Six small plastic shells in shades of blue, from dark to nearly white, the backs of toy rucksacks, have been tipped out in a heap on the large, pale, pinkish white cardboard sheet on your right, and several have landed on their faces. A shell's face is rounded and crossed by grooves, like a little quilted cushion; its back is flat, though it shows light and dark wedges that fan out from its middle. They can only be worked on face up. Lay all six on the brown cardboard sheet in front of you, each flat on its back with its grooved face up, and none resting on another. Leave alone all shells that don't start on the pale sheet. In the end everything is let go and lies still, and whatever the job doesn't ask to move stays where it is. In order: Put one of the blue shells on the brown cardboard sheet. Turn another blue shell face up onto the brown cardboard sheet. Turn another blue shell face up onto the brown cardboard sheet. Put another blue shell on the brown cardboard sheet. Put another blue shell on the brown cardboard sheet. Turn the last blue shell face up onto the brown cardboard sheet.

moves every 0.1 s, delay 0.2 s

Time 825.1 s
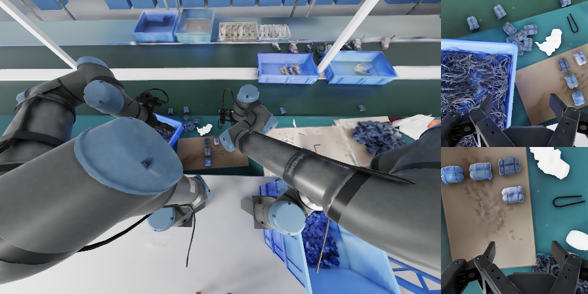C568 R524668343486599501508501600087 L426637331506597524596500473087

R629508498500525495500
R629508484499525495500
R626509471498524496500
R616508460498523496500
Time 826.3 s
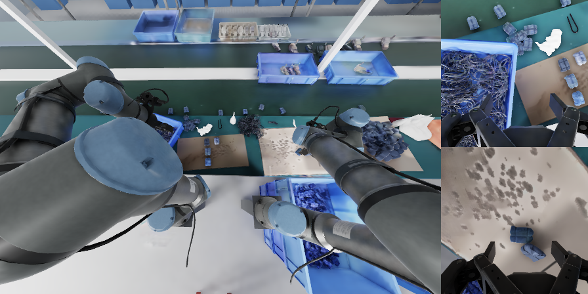C568 R623675317500600500571500570087 L426637331506597524596500473087

hold
hold
hold
R501506501500500500480
R501512501500500500480
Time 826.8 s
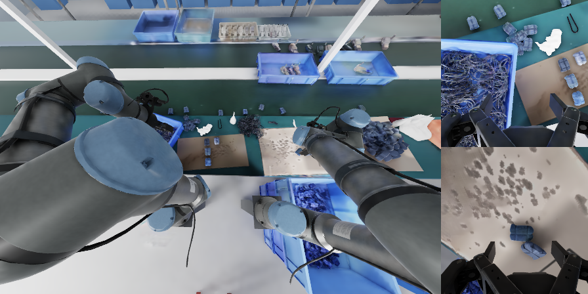C568 R623675317500600500571500570087 L426637331506597524596500473087

R500517500499500500480
R500516499
R500517499
R501517500500501500500
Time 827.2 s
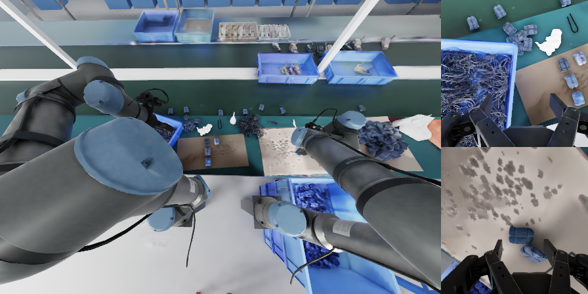C568 R623680318500600500571500570067 L426637331506597524596500473087

R501516500
R501512500
R500509499
R500507499
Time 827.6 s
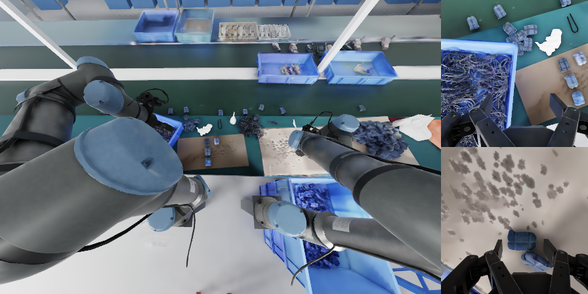C568 R623685318500600500572500570067 L426637331506597524596500473087

R500506499
R500505499
R500504499
R500503499500500500460
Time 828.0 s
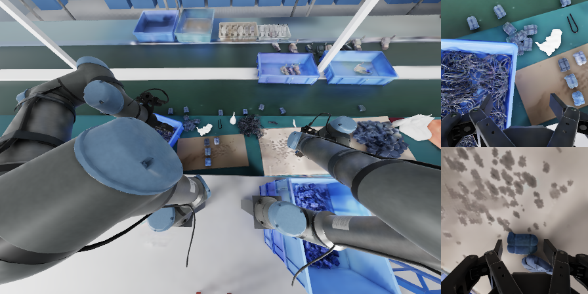C568 R623687318500600500572500570067 L426637331506597524596500473087

R500502500500500500460
R500501500500500500460
R500501500500500500460
R500501500500500500460
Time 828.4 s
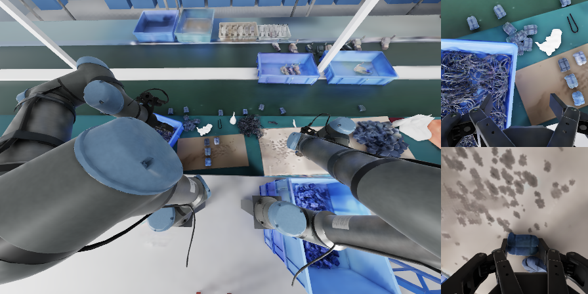C568 R623688318500600500572500570047 L426637331506597524596500473087

R500501500500500500460
R500491500500500500460
R500482500
R493470500
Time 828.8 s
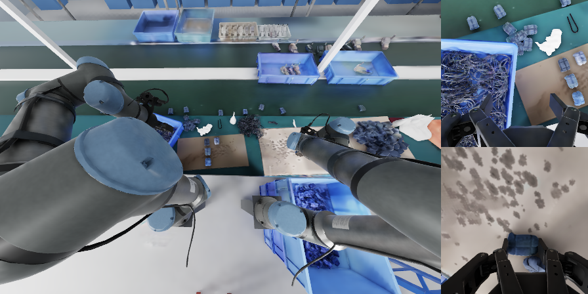C568 R623687317500600500572500570047 L426637331506597524596500473087

R485465500
R477465501
R474469501
R473475501
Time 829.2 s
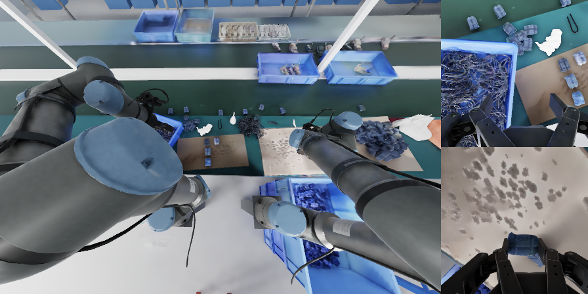C568 R619676317500600500572500569047 L426637331506597524596500473087

R474477501
R477481501
R478483501
R487490501
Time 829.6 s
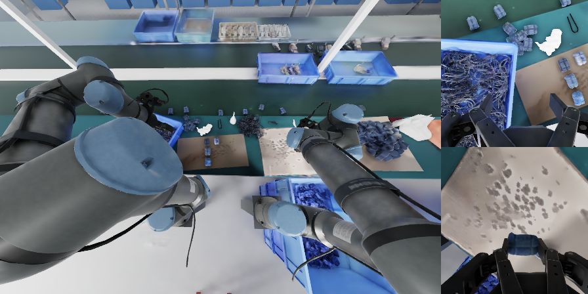C568 R609667318500600500572500570047 L426637331506597524596500473087

R494495501
hold
hold
hold
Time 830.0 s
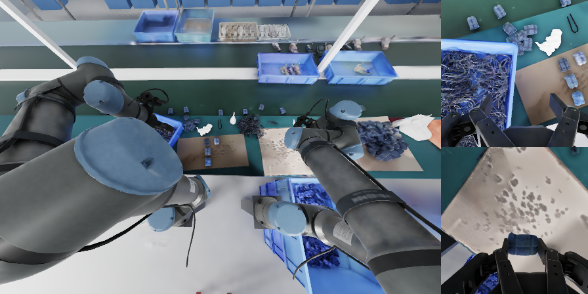C568 R606665318500600500572500570047 L426637331506597524596500473087

R496500503
R484502510500496500490
R466505521499491501490
R446507531499486501490
R428510536499482501490
R411512534499479500490
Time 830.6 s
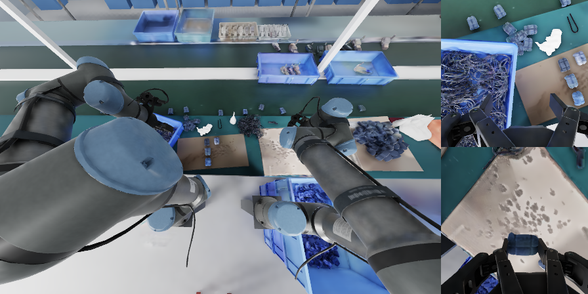C568 R595666324499600499565501576047 L426637331506597524596500473087

R398514529499477500490
R387515520499476500490
R382516508499475500490
R381517495498475500490
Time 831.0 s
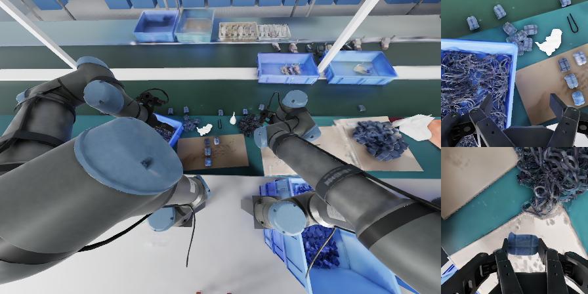C568 R559671335500600498541502591047 L426637331506597524596500473087

R385517483498476500490
R393517474499477500490
R407515468499480500490
R424513467499483500490
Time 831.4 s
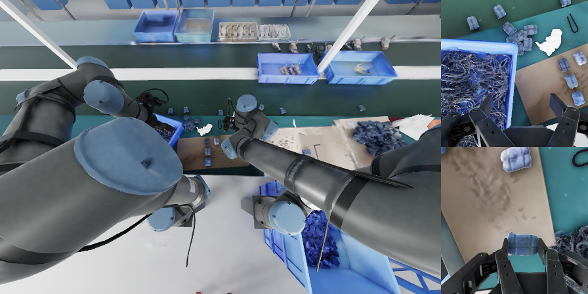C568 R517677331501600496511504599047 L426637331506597524596500473087

R444510471499488500490
R466507481500492500490
R485503492500497500490
R496501498
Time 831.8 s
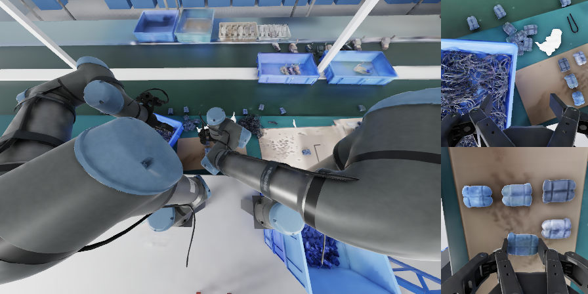C568 R494681320502600495493505600047 L426637331506597524596500473087

hold
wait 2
R500505500
R500509500
R500512500
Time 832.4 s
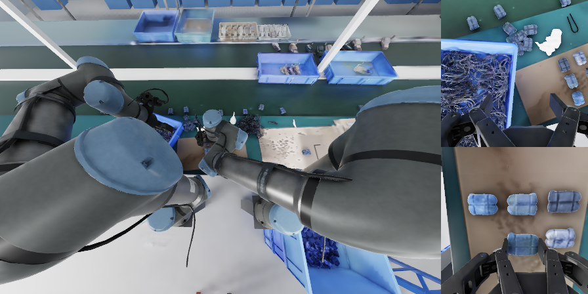C568 R493682320502600496492505600047 L426637331506597524596500473087

R500511500
R500509500
R500507500
R501505500
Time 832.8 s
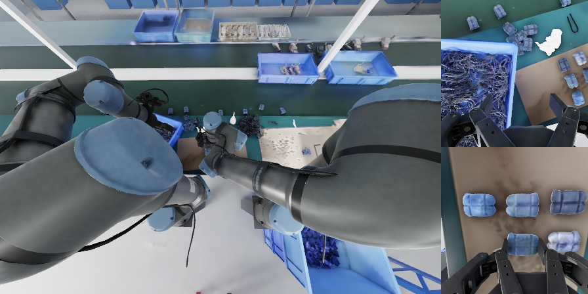C568 R493686320502600496492505600047 L426637331506597524596500473087

R501505500
R500503500500500500514
R500502500500500500512
R500500500500500500512
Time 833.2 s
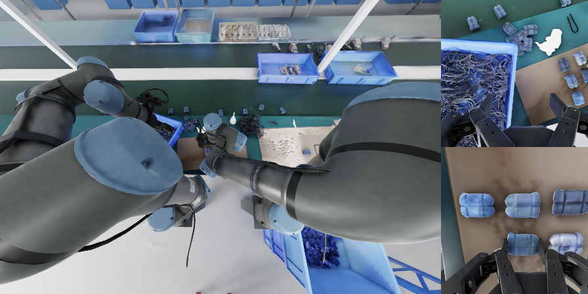C568 R493687320502600495493505600047 L426637331506597524596500473087

R500500500500500500508
R500491500
R500482500
R505469500500500500529
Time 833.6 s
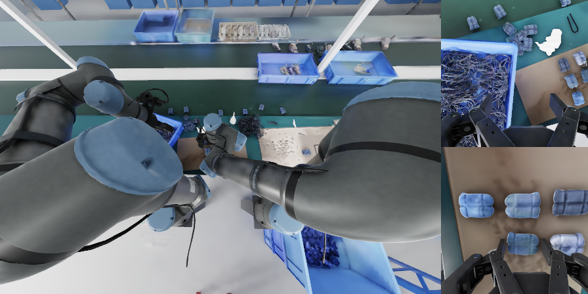C568 R493687320502600495493505600059 L426637331506597524596500473087

R510463500500500500529
R517462500500500500528
R519467500500500500515
R520473500
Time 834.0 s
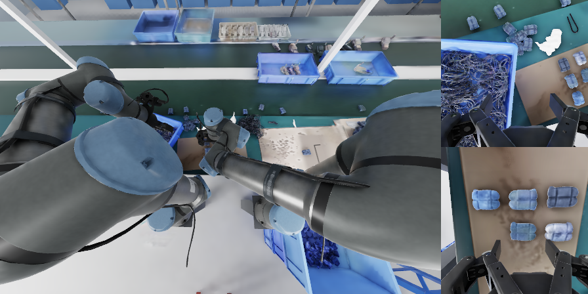C568 R496675320502600495493505600085 L426637331506597524596500473087

R519477500
R512486500
R505494501
hold
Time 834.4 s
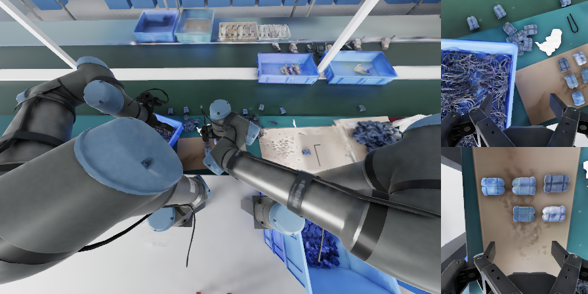C568 R503666319502600495493505600087 L426637331506597524596500473087

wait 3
R502500502501501501500
R509501506500503501500
R519503513500506502500
R531504520500510503500
R541505524500514504500
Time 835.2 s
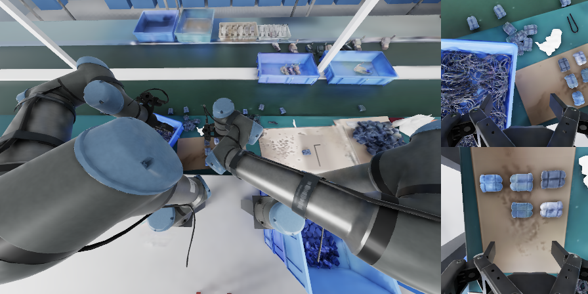C568 R506667322501600495496505600087 L426637331506597524596500473087

R552506527500517505500
R561507528501519505500
R570508527501521506500
R578508524502523506500
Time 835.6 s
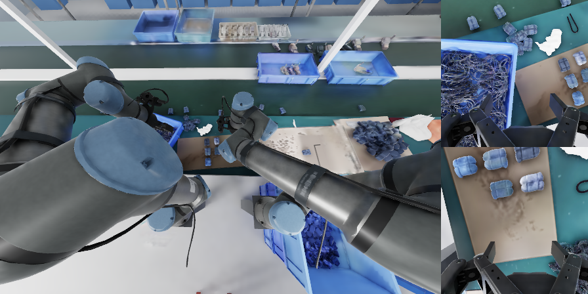C568 R524669332494600496516504599087 L426637331506597524596500473087

R585507519502524507500
R590507513503525506500
R593507506504526506500
R595507498505526506500
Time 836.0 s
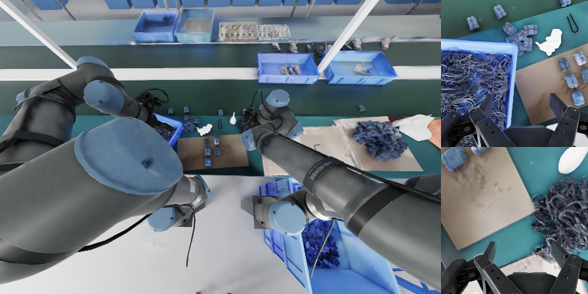C568 R554671339486599502545504589087 L426637331506597524596500473087

R595506490505526506500
R593505482506525505500
R588504475506525504500
R582504469506523503500
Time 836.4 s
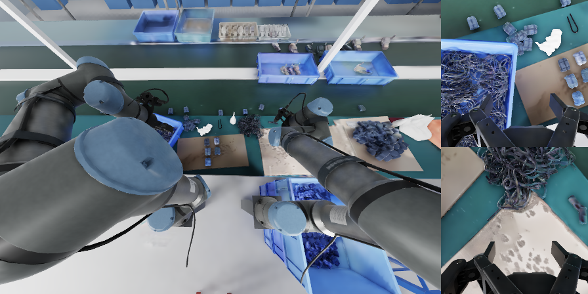C568 R590673337482597514572503570087 L426637331506597524596500473087

R574503466505522503500
R566503464505520502500
R556502464505518501500
R547502466505515501500
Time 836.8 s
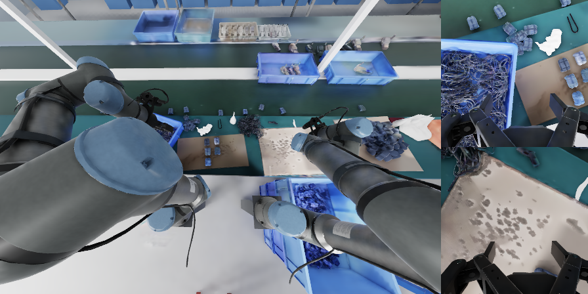C568 R618674325484595526589502546087 L426637331506597524596500473087

R536501471504512501500
R526501478503509500500
R515500486501505500500
R506500494
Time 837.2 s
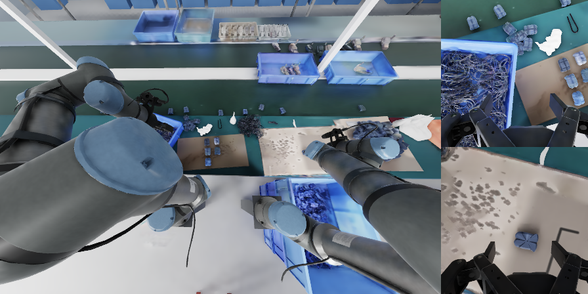C568 R633675314489594534595500531087 L426637331506597524596500473087

hold
hold
hold
hold
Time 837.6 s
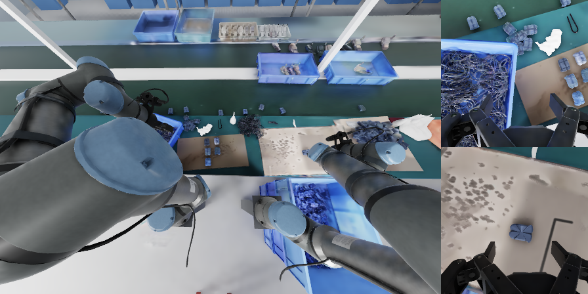C568 R635675312489594534596500529087 L426637331506597524596500473087

R498504504494503498480
R498508508487506497480
R497511510482509496480
R498512509481509496500
R498513507481509496500
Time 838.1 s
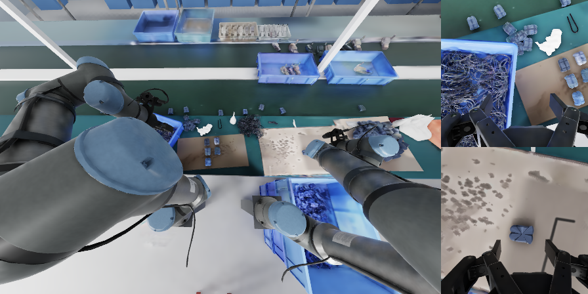C568 R634677314494597522597501523067 L426637331506597524596500473087

R499514505481508496500
R500515502489505497500
R500516501495502499500
R500512500
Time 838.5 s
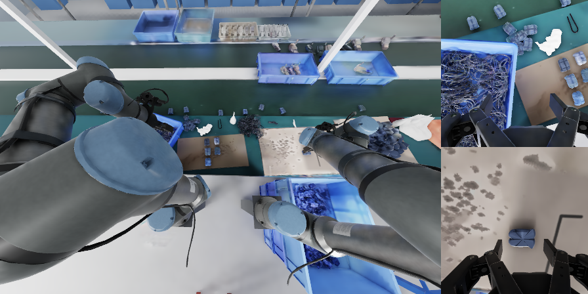C568 R633682317500600500599500513067 L426637331506597524596500473087

R500509499
R501506500
R500507499
R500506500
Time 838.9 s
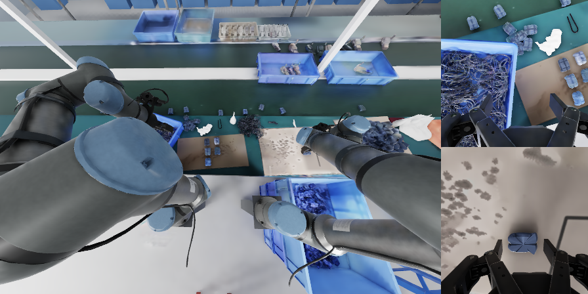C568 R634686317500600500599500513067 L426637331506597524596500473087

R500505499
R500504500
R500503499500500500460
R500502500500500500460
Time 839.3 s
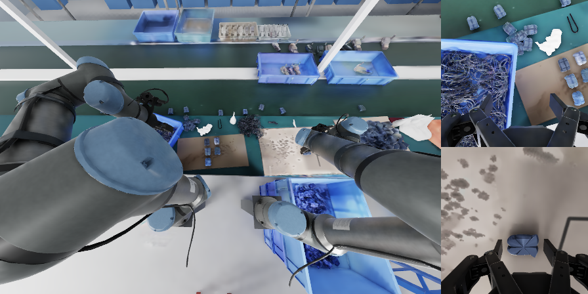C568 R634688317500600500599500513067 L426637331506597524596500473087

R500501499500500500460
R500500500500500500460
R500500500500500500460
R500500500500500500460
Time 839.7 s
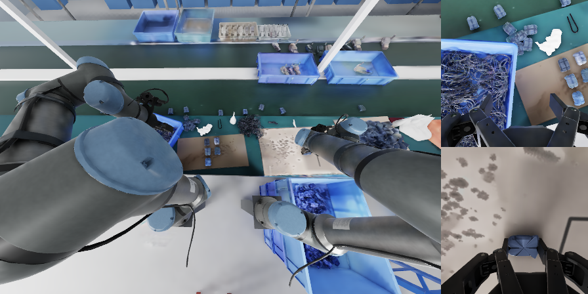C568 R634688316500600499599500513047 L426637331506597524596500473087

R500491500500500500460
R500482500
R486469502498498507490
R472463504495496515490
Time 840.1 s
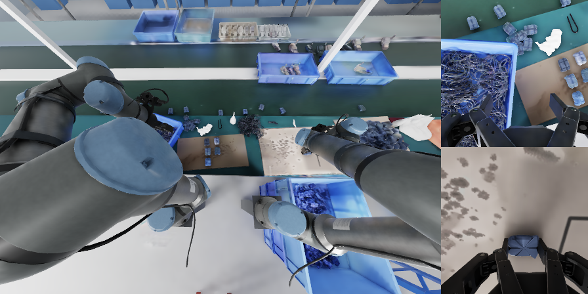C568 R634685316500600499599500513047 L426637331506597524596500473087

R460461506493495521490
R458465506492495521490
R458468506492495521490
R458469506493495520490
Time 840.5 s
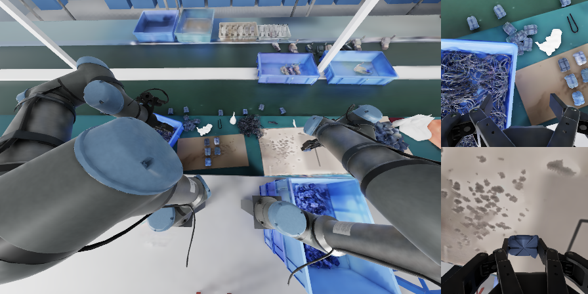C568 R621672318478597491596524517047 L426637331506597524596500473087

R459472506493495521490
R459473506492495521490
R460474506492495521490
R461474505492495520490
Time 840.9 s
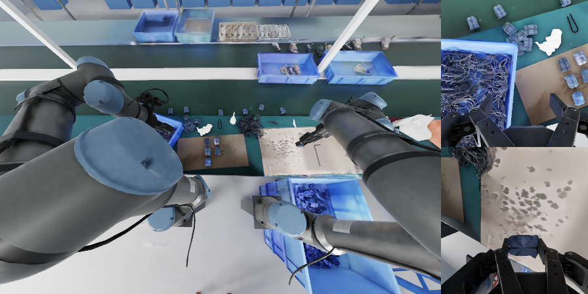C568 R606661320454586480584550520047 L426637331506597524596500473087

R462475505492495520490
R464476506492495521490
R465477505492495521490
R466477505493495521490
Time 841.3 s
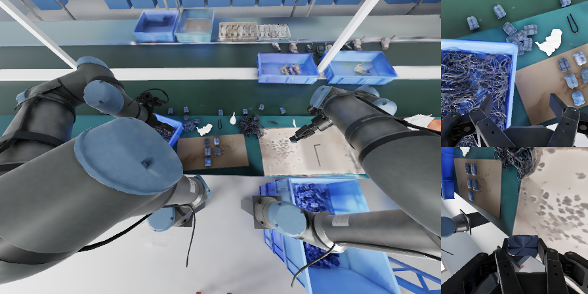C568 R592652322435569468567572518048 L426637331506597524596500473087

R467478505493495521490
R468479505492495521490
R469480504492495521490
R470480504492495520490
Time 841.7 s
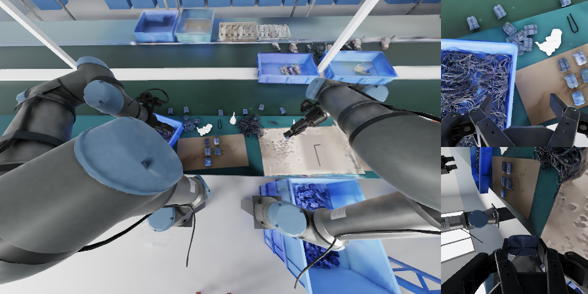C568 R578642324420542457541590513048 L426637331506597524596500473087

R472481504493496520490
R473482505492495520490
R474483504492495521490
R475483504492495521490
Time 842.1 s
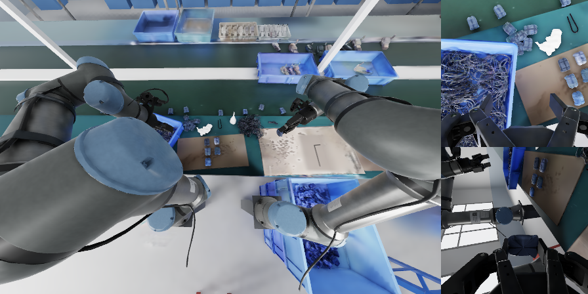C568 R569636325416519450518598506048 L426637331506597524596500473087

R485490502495497513490
R494496502498499505490
hold
hold
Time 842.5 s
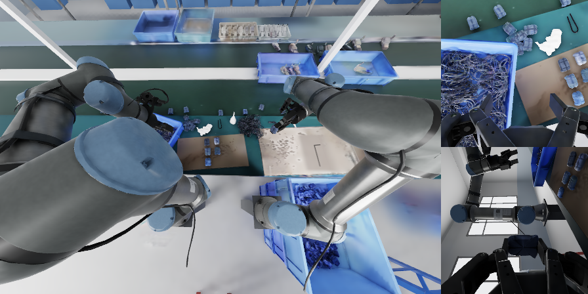C568 R562632326416500445500600500048 L426637331506597524596500473087

hold
L501501501
L505503505502501500500
L510507511505501501500
L516511518508502501500
L522513523510502501500
L529514527512503501500
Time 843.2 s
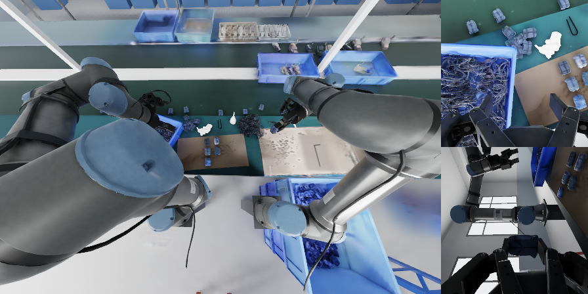C568 R562632326416500446500600500048 L429640335506595529596503471087

L536515530514503500500
L544515532516504499500
L551514533518505498500
L558511532519506497500
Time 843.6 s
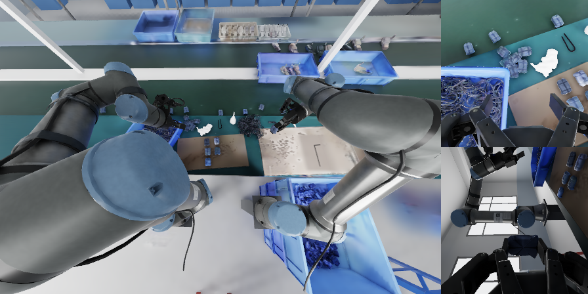C568 R562632326416500446500600500048 L442645346507589545595508469087

L565508529520508495500
L572505524520509493500
L578502518520510491500
L582498511520511490500
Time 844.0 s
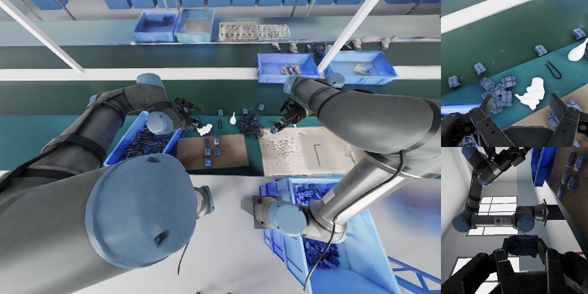C568 R562632326416500446500600500048 L465649357517574565592512462087

L586495503519513488500
L588491494518514487500
L587488486517515485500
L585485477516516485500
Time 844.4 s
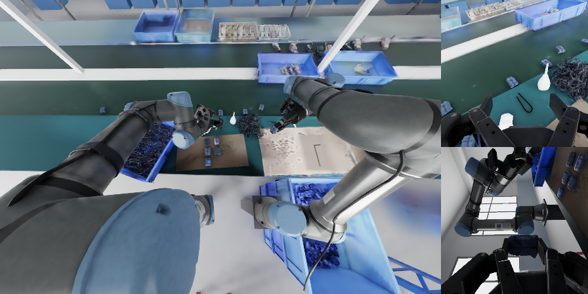C568 R562632326416500446500600500048 L496647359538552577587509451087

L581483469514516485500
L576482462512516486500
L569482458511516486500
L562482455510516487500
